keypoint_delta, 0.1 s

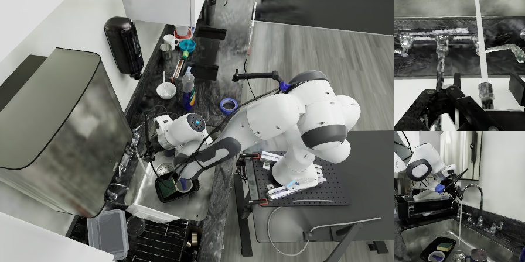R -223 873 486, -65 75 11, -20 -2 -98, 63. Camera 1081, 0 83 56, 100 0 0

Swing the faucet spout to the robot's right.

R468505502502500509500504500
